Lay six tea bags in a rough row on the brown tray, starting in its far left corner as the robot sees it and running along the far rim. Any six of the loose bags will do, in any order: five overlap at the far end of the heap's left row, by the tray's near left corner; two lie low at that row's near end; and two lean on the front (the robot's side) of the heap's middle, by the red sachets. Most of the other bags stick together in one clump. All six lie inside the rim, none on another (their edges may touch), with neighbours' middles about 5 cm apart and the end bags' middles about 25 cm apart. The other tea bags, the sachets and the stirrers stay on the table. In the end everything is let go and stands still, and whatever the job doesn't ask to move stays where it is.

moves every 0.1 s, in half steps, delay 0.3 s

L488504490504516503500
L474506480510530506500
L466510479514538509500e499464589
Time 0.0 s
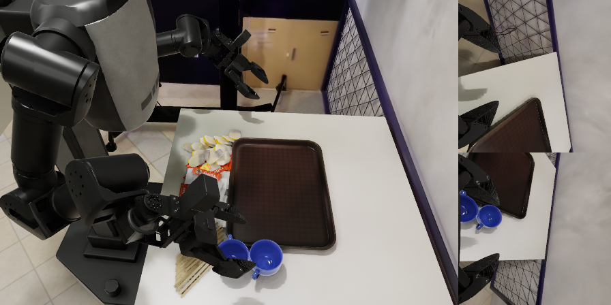C547 R515658336579560513517500401093e400647359 L534690501576557469462501408093e403643505

L466510475513540507500e505462590
L465512478513540507500
L465514476512538510500
L465512478512538510500
L465512478513538507500
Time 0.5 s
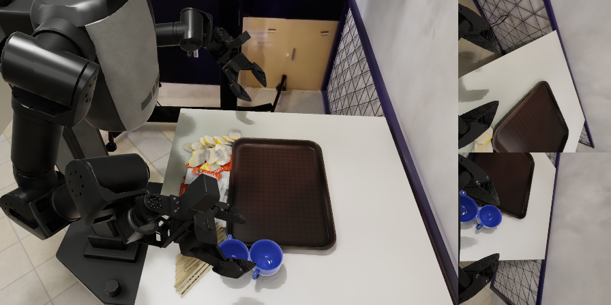C547 R515658336579560513517500401093e400647359 L528691496563563455438505422093e404637520

L465512478513538507500
L465512476512540510500
L465512478514540509500
L468510478513538507500
L467510477511538508500
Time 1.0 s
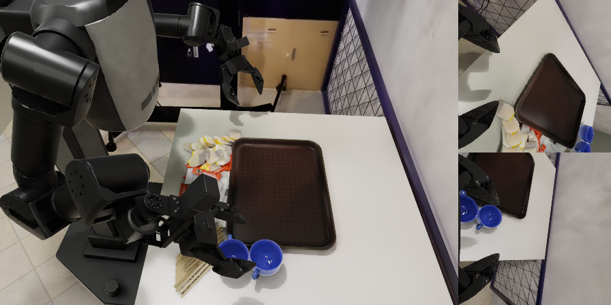C547 R515658336579560513517500401093e400647359 L519693490540572444415506447093e409631533

L468510478513538507500
L482506487508524503500
L484504486506522503500
L480506488507524505500
L484506486506524503500
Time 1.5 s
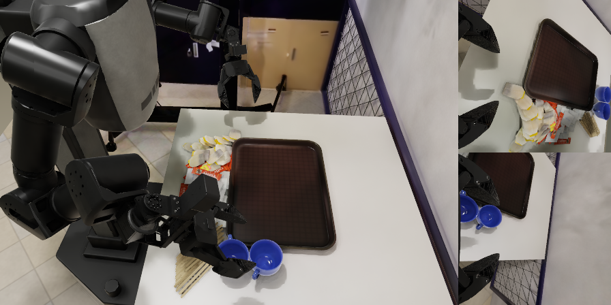C547 R515658336579560513517500401093e400647359 L512696485518579442403505476093e418625542

L489506492504514503500
L490504494504510503500
L490502494505512502500
L488502490505516502500
L488502490504516503500
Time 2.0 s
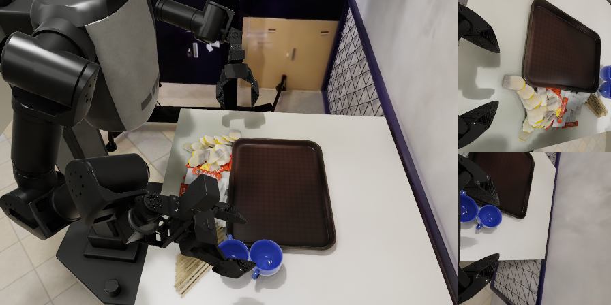C547 R515658336579560513517500401093e400647359 L508697482505582444400502494093e425622546

L488504490504516503500
L494504497504508503500
hold
hold
hold
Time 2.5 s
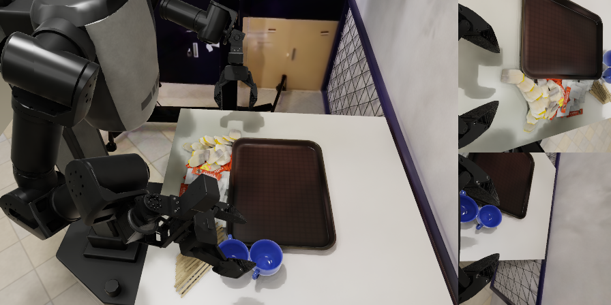C547 R515658336579560513517500401093e400647359 L505697480497584446400500505093e429621548

hold
L502520490500504500465
L502542478500506500465
L501552472500506500469
L499546473500504500483
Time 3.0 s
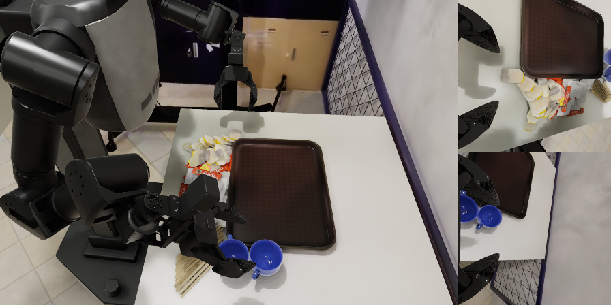C547 R515658336579560513517500401093e400647359 L505698480496585447400500506091e430622547

L500534479
L500526482498502501500
L501522484
L501520486
L501516488
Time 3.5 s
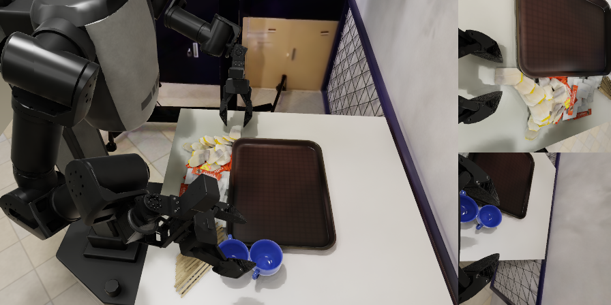C547 R515658336579560513517500401093e400647359 L505708475494585448401500510058e434626544

L500512491
L500512491
L502512490
L501512488
L501508493
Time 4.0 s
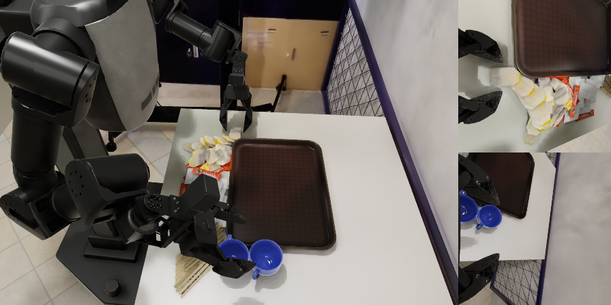C547 R515658336579560513517500401093e400647359 L505712473494585448401500511058e435629542

L500504496
hold
hold
hold
hold
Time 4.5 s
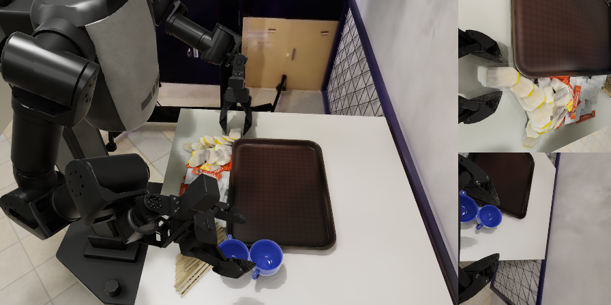C547 R515658336579560513517500401093e400647359 L505714471494585447401500511058e435630541

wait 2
L500500500500500500472
L500500500500500500472
L500500500500500500477
L500500500500500500491
L500500500500500500491
L500500500500500500491
L501490502
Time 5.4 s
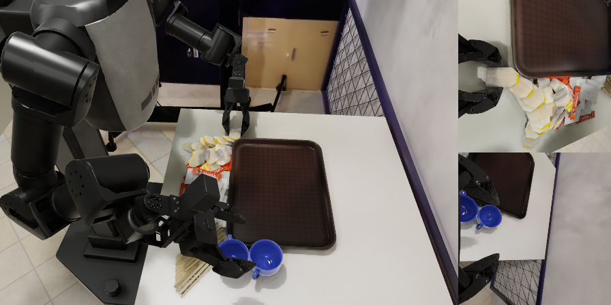C547 R515658336579560513517500401093e400647359 L505714471494585447401500511039e435630541

L501478506
L506460508500494500490
L512452510500490500490
L515446503499486498490
L518446504501482497490
L512466501500488500490
L504486498
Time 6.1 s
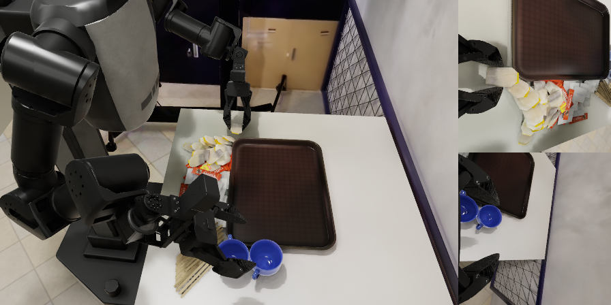C547 R515658336579560513517500401093e400647359 L507707472497585447400500506039e434628542

hold
hold
hold
L518498491496486493490
L538498482494470485490
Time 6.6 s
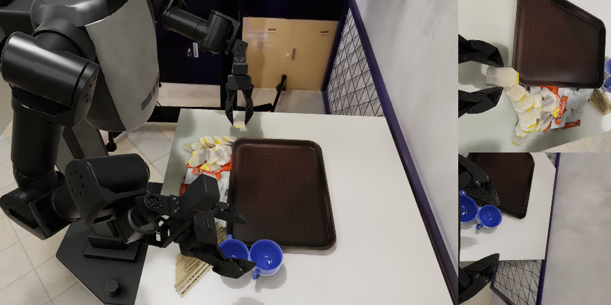C547 R515658336579560513517500401093e400647359 L508701472501585447400500499039e432628542

L545498478493464483490
L544496477494464485490
L545496478494464485490
L543496475493464486490
L541498471493464488490
L540498470493464488490
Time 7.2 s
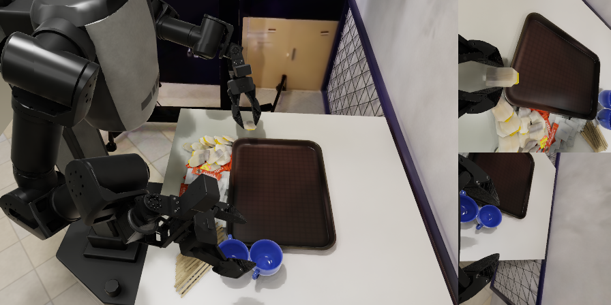C547 R515658336579560513517500401093e400647359 L519701468526581448405512472039e426634535

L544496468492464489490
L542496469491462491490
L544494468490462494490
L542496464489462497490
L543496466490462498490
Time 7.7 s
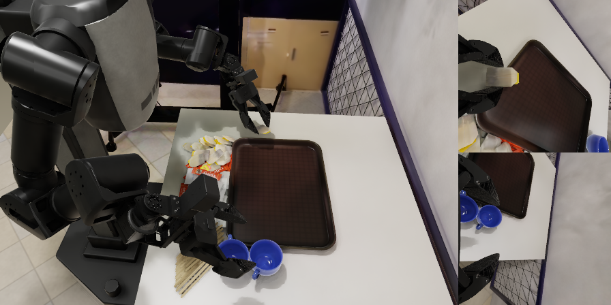C547 R515658336579560513517500401093e400647359 L531700463551574457421520442039e421644519

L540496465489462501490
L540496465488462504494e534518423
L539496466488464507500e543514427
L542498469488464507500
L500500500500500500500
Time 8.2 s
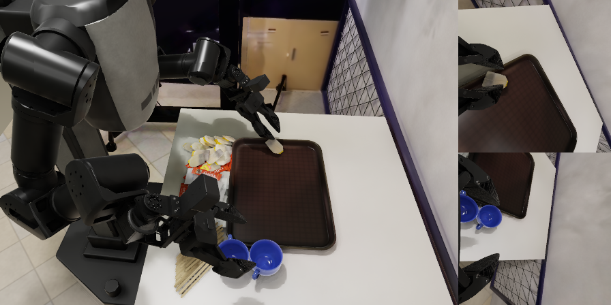C547 R515658336579560513517500401093e400647359 L541700457565571472447515417030e422651497

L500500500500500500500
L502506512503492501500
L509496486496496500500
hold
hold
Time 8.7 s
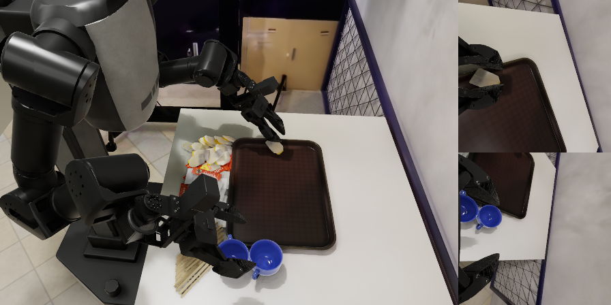C547 R515658336579560513517500401093e400647359 L546700454567571479460511409030e427652489

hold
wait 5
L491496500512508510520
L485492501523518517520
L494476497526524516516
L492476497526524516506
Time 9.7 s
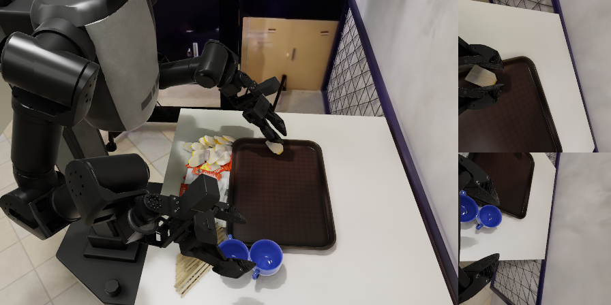C547 R515658336579560513517500401093e400647359 L545701454565573480460510409031e429653488

L489480497527524517500
L479488486526526520500
L478494484520520517500e534498462
L479494486523522517500e541494474
L479498486523522517500
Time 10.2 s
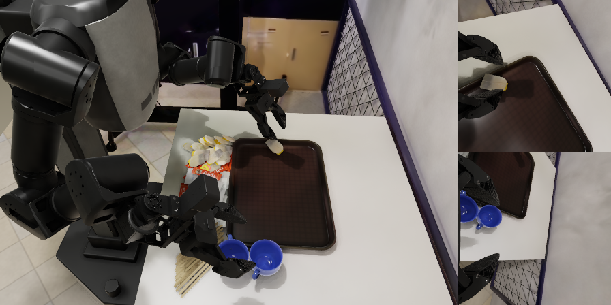C547 R515658336579560513517500401093e400647359 L543698456551585486444520420049e445652492

L489500492520516512500
L494502501519516510500e517496484
L489506501519516515500e500500470
L484510499515512515500
L493506499508506507500
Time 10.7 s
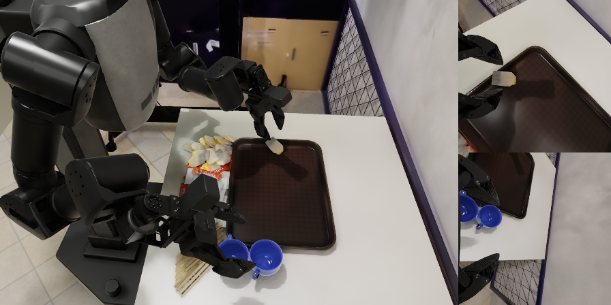C547 R515658336579560513517500401093e400647359 L539696455537593495429525434049e454650489

Le492502489
L500498496e490502489
hold
hold
hold
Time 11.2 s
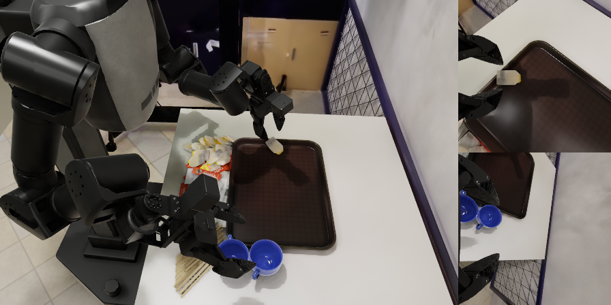C547 R515658336579560513517500401093e400647359 L537697455530595501423525441049e454650485

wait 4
L505524502508500498500
L509544504516498496500
L502544499513500500500e492500468
L503534496507500501500e493500474
L504530500505498502500
L505528504
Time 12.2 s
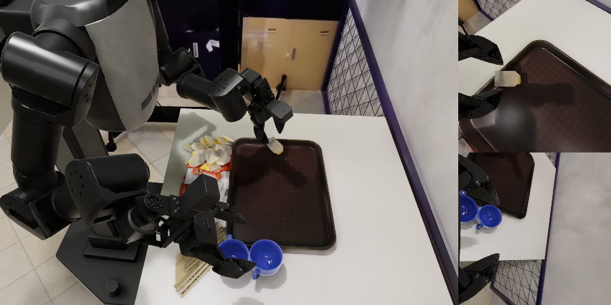C547 R515658336579560513517500401093e400647359 L538702456533594507424531443049e453651482

L506520503
L506516503503500501500
L505514502
L505514502
L506514503
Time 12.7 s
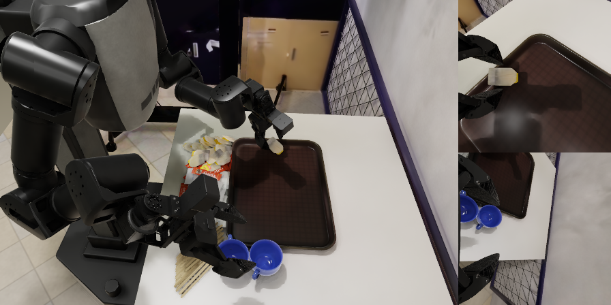C547 R515658336579560513517500401093e400647359 L539709456532594511424533444049e453650478

L506514503e509498509
L503508501e510498511
L505500504
hold
hold
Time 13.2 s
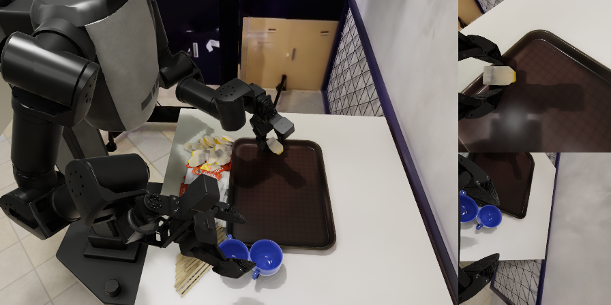C547 R515658336579560513517500401093e400647359 L540712456531594511424532444049e454650478

hold
L501502502500500500481
L501500502500500500481
L499500503500500500484
L498500501500500500491
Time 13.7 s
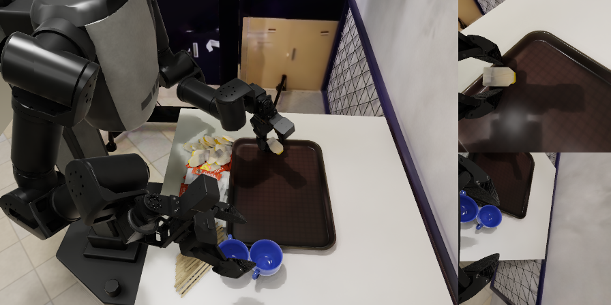C547 R515658336579560513517500401093e400647359 L540712456532594511424533444047e454650479

L500500500500500500491
L500500500500500500491
L497488499
L496474500499498498490
L501464497490490498490
L507460496481482499490
L513462500477478499490
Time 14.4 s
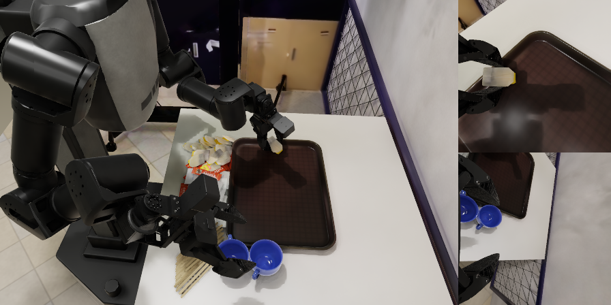C547 R515658336579560513517500401093e400647359 L540711457532594512424532444039e455650479

L515466499474476498490
L514470497475476500490e504498486
L512472496475476500490e508496489
L508482498484486499490
L506492499495496498490
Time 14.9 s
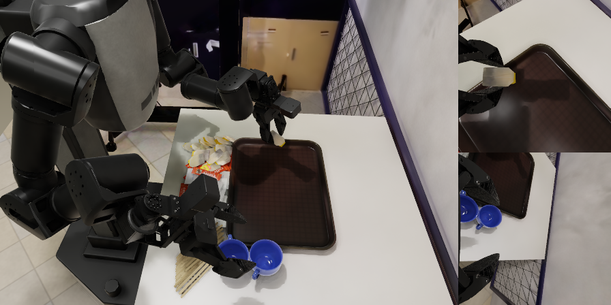C547 R515658336579560513517500401093e400647359 L541703456531595501435522428039e456650479

hold
hold
hold
hold
L511496494490496489490
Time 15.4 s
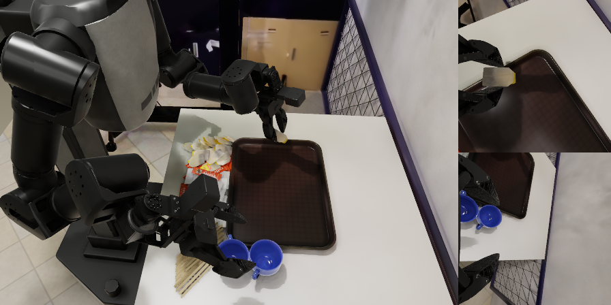C547 R515658336579560513517500401093e400647359 L542700456532595496441516421039e456649478

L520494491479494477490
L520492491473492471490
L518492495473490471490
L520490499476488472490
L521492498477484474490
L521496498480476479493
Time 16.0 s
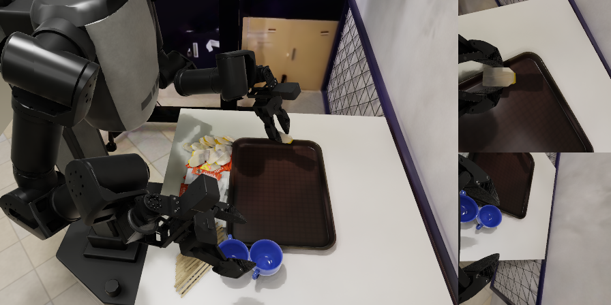C547 R515658336579560513517500401093e400647359 L547699454547587484446514417039e448652480

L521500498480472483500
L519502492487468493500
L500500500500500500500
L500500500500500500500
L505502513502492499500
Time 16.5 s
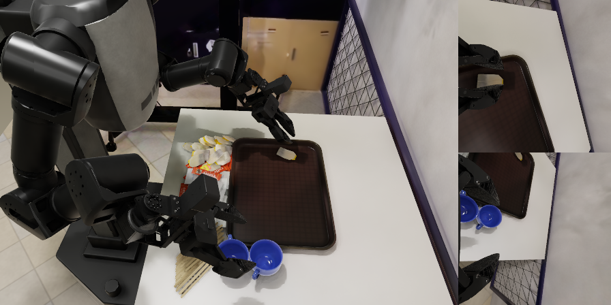C547 R515658336579560513517500401093e400647359 L553697451565573478461507408030e436653483

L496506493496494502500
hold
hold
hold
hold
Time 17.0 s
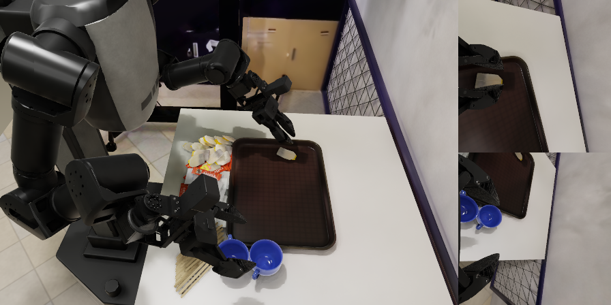C547 R515658336579560513517500401093e400647359 L553698451567572481468505405030e437653485

L495518498502506512519
L490532494504510525519
L495536491506514528515
L498534488506514524506e575490522
L500528496505510518500e555490523
L502524504503504510500
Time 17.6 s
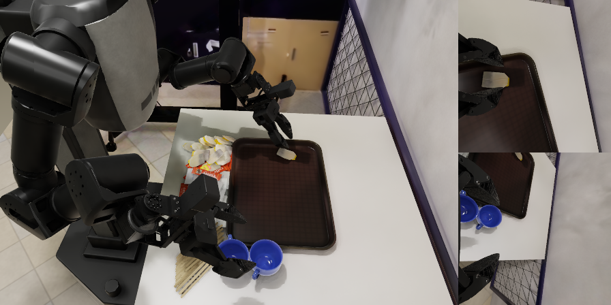C547 R515658336579560513517500401093e400647359 L551703450557580480463503407045e442653485

L502522499503502505500
L497522495501504506500
L502516495e516496514
L502512499
L503514505
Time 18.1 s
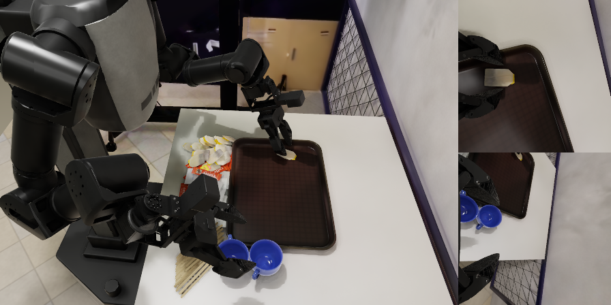C547 R515658336579560513517500401093e400647359 L550710449545587479458500409048e452651488

L500514500
L500518500
L498514501e511496517
L498508501e511496517
L498504505
